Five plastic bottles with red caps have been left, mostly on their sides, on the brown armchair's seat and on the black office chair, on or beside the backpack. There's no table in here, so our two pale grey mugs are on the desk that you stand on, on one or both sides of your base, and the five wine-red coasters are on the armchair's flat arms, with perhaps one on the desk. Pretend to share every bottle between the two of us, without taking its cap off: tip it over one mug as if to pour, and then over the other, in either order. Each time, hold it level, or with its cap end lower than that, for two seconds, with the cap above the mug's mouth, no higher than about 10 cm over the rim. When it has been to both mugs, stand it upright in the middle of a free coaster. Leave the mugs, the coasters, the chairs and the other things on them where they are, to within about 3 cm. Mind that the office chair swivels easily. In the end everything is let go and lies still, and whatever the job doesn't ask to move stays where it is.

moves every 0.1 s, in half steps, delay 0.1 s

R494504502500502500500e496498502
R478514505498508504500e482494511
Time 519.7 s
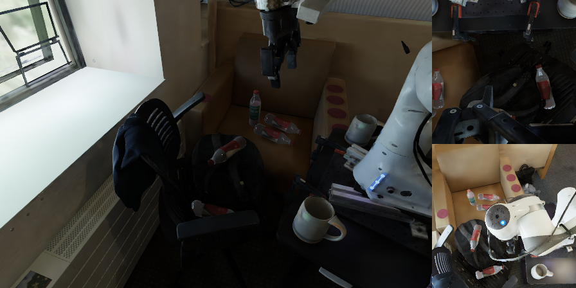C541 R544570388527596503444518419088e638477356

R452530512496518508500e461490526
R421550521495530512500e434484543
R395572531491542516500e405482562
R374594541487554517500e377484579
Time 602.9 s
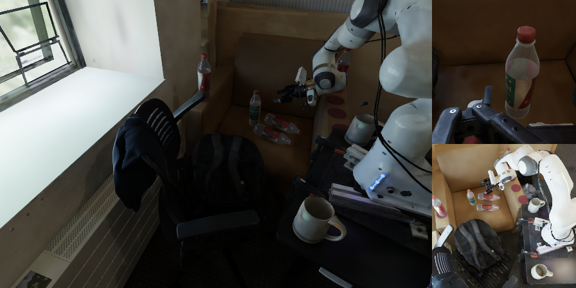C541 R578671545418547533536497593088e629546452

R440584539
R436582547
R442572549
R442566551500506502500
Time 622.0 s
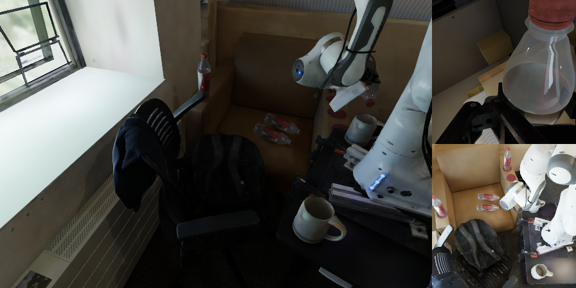C541 R650610462593527525465586536062e602482399

R491562703435432477490e415576582
R493564712426424465490e406590586
R497564712418418451490e402604588
R501560704411412438490e400618584
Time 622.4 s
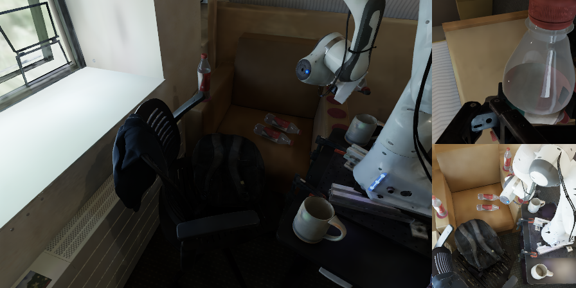C541 R649618492582531548468595492062e594490410

R504556690407410428490e399628578
R511550670402410418490e405634570
R518542647402412410490e411636562
R523532623402418406490e418636552
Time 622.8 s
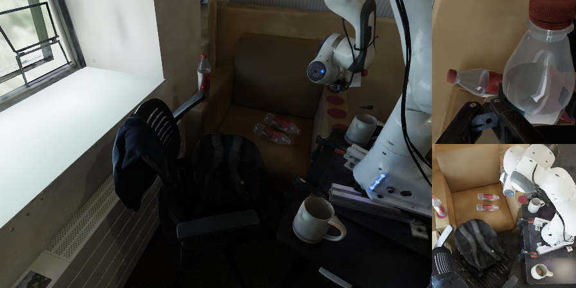C541 R652625518566534567514582445062e584504420

R526522599406426406490e428630541
R527512579414436412490e437622533
R525504563427446421490e447608524
R518498547441458434490e457592516
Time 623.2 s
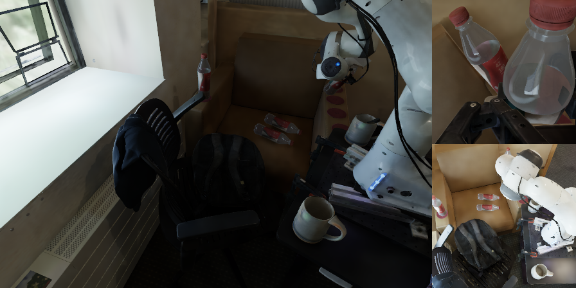C541 R657628530557539573560541431062e577517426

R507496534458472452490e466570509
R497498522475484471490e474548503
R491498514485492485490
R488496509492496492490
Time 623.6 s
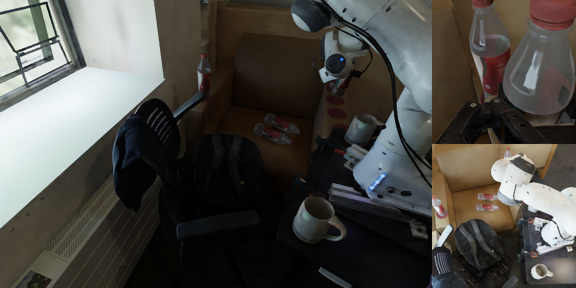C541 R661628535555541573578506437062e573527429

R488494507494498494490
R488492507494498496490
R488494507
R492496504
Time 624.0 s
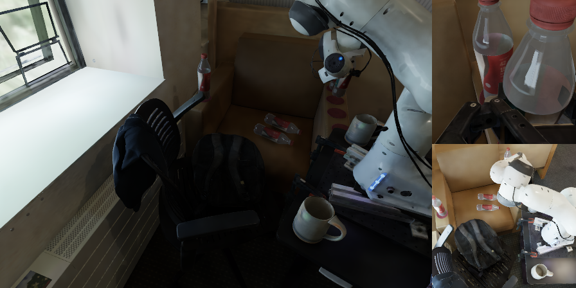C541 R661628535555541572579502438062e572529429

hold
hold
R502502498
hold
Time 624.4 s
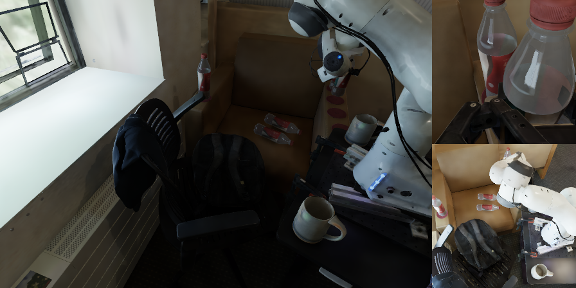C541 R659627536555542572579501439062e571529428

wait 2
R500506498
R500510498
R500522498502500504490
R500530498
R498530500
R500530502
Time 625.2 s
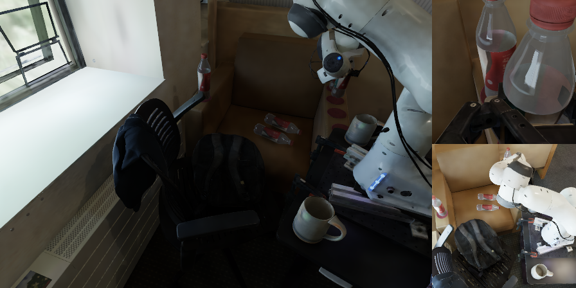C541 R659629535555543572579500439062e571530429

R502528506
R504528508504502504490
R504522508506502504490
R504522508506502504490
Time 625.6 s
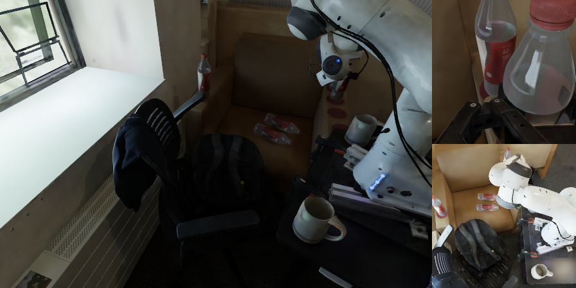C541 R659632535555543571579499439062e571532429

R504522508506502504490
R504520508506502504490
R504518508506502504490
R504514508508502504490
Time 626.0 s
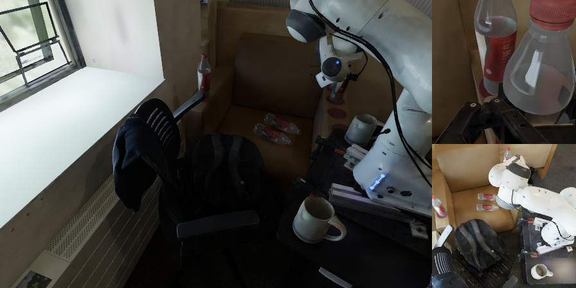C541 R659634535555544571579499439062e571533429

R504512508508502504490
R504510508508502504490
R504510508506502504490
R504510508506502506490
R502510506506502504490
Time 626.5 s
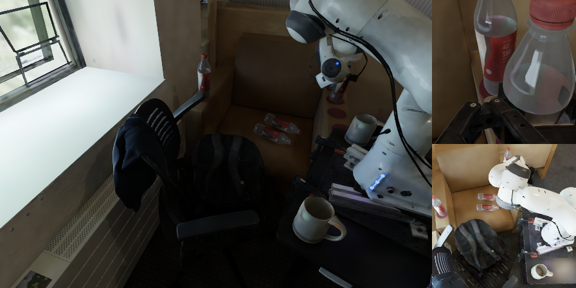C541 R659634535555543572579500439062e571534430

R500510506
R496510502
R494510502
R492508500
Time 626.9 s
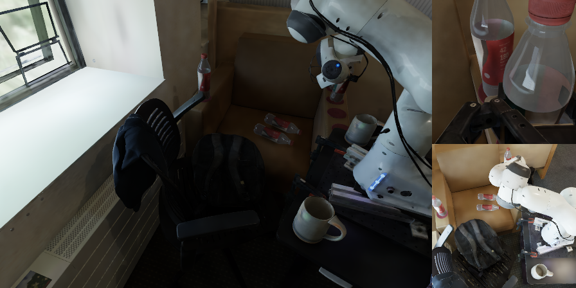C541 R661634536556541572579502438062e571534430

R490508500
R490508500
R490508500
R490508500498498502526
R490508498498498502526
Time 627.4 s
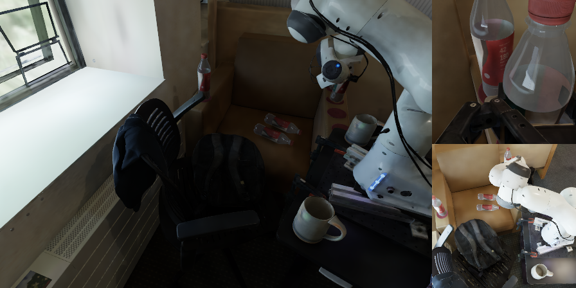C541 R661634536556541572579502438062e572534431

R490508498498498502526
R496502498498500500519
R499484488498502500510
R497472478
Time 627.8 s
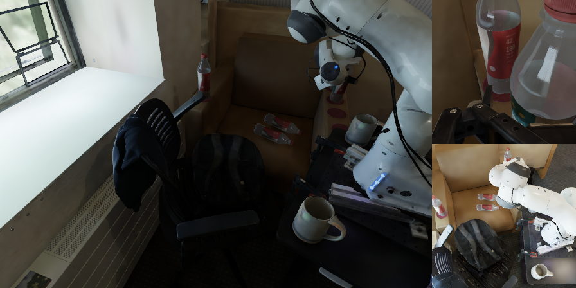C541 R658637536554542573579503439088e572534431

R482454459
R467434439
R451406420
R442386406
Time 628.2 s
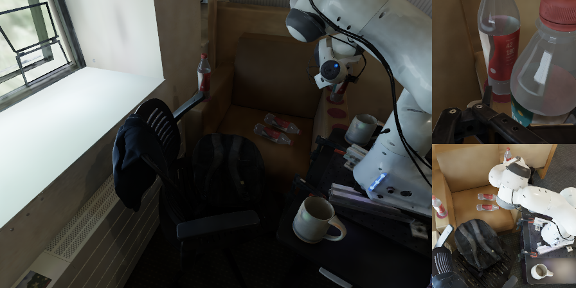C541 R657633534554542573579503439089e569532428

R448378410
R460380418
R477404433
R492424448
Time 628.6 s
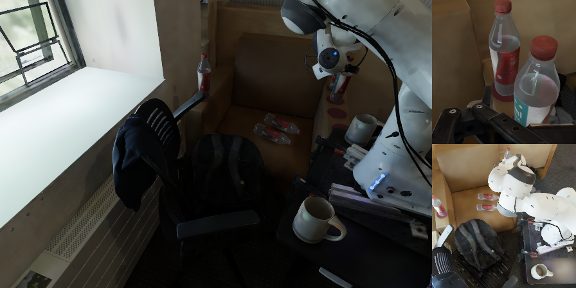C541 R649619527554541573579504439089e563524416

R498452460
R503470470
R501482474
R499486478
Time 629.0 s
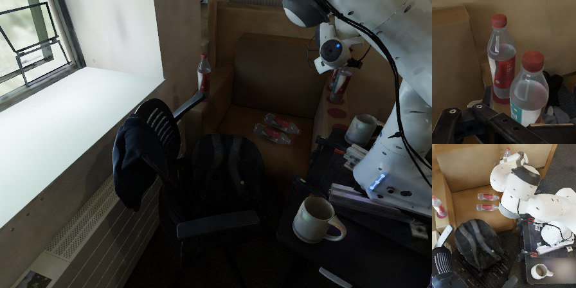C541 R648612523555541573578504438089e562518411

R497486480
R497484480
R495486482
R495488486
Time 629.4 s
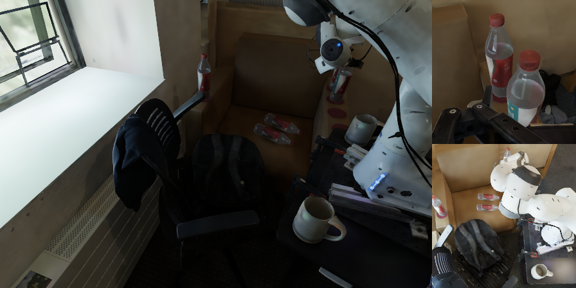C541 R648611522555542572578503438089e562518410

R498494492
hold
hold
R502500504
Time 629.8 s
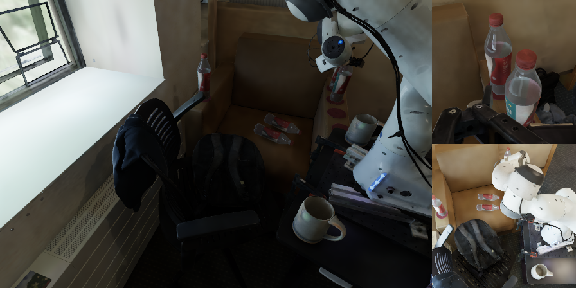C541 R648610520555543572579503438089e563515408

R502500506
R502500506
R502500506
R502500506
R502500506
R502500506
R502500506
R500504506e498508504
R494520510502500502500e498510510
R487542515504504506500e503516520
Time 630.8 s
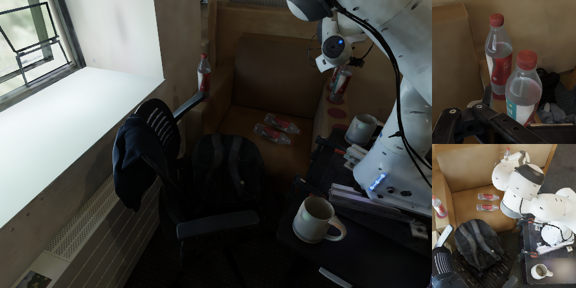C541 R648610520555543572579503438089e563515409

R477572519507506512500e505524534
R467602523509512520500e510532546
R459626524509516524500e514540557
R453646524509520528500e519548565
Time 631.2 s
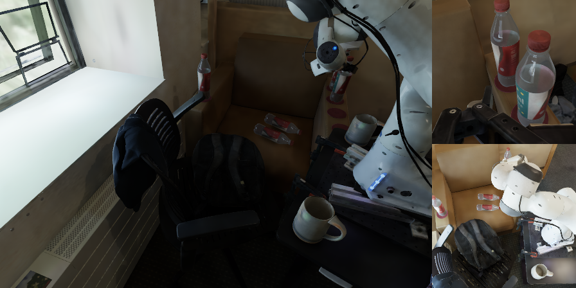C541 R643618522553545572577510437089e564517412

R447664518509526534500e525554573
R440678513510532538500e531558577
R434688503510538542500e537562578
R428692493508544544500e543564578
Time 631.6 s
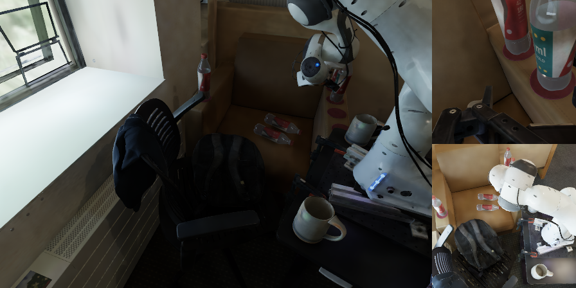C541 R633640525553552567565527429089e568522421

R421692481506550548500e549564578
R415686472504556550500e555564576
R408678464502560552500e559562572
R402666458498564552500e563560567
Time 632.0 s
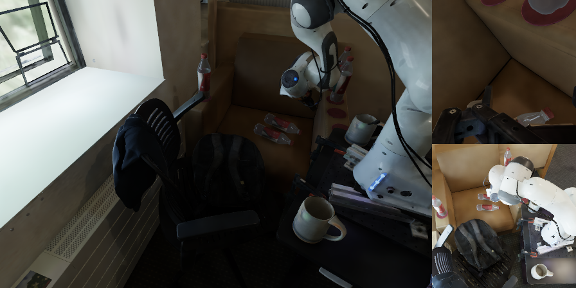C541 R619665523553563557537544418089e575528431

R398650452494568552500e563558561
R394634451490568550500e562556555
R394618451488568549500e560554549
R396602450486566547500e558552544
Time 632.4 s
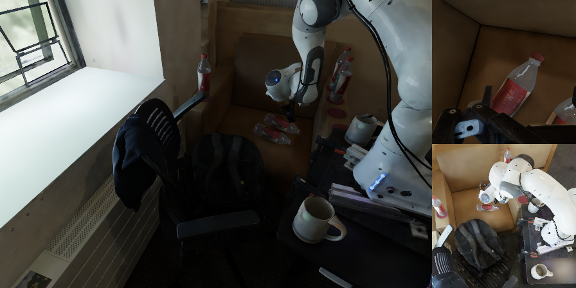C541 R601681520548577541496548413089e585533439

R402588452484560543500e554550538
R412576454484554539500e547546532
R424566455483546533500e539544526
R440558457483538525500e529540521
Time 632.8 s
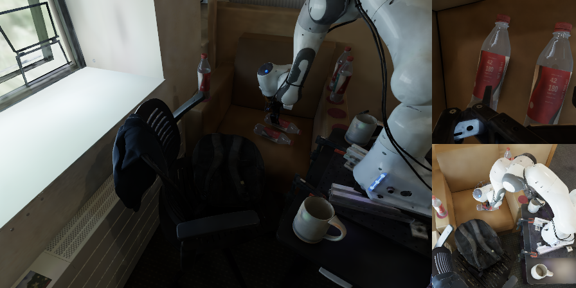C541 R586687519538589526461541417089e593536444

R458556454485526517500e517538515
R476554453486518509500e506534510
R488554450486510503500
R494552448486508501500
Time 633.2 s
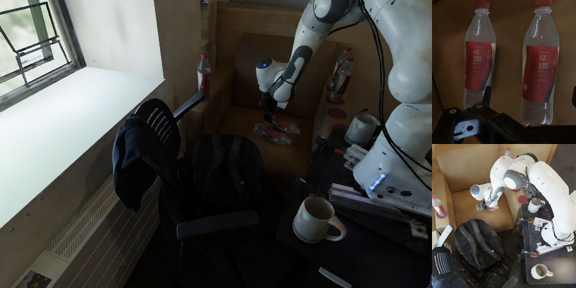C541 R580688520532593520449535422089e596537446

R494552448488506499500
R496550450488506499500
R496550450488504499500
R496544456490504498500
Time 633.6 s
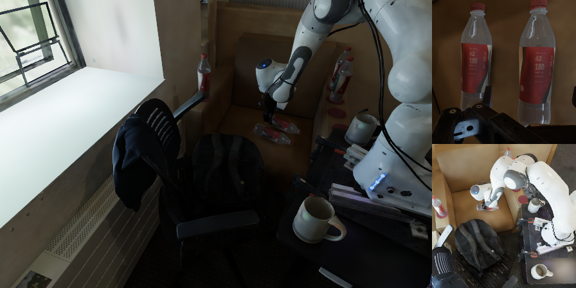C541 R580690518532593518447533422089e597538446

R497530472494502500500
R500514490
hold
R500492506
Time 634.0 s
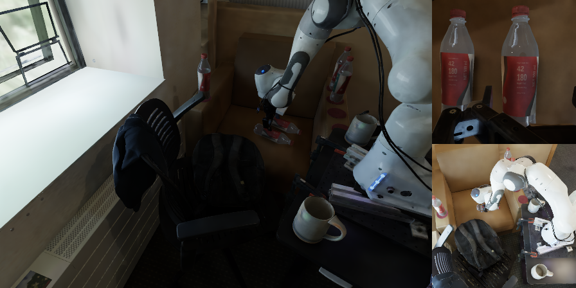C541 R580695513532594514446530421089e596541447

R500492504
R502494500
R502494498
R502494498
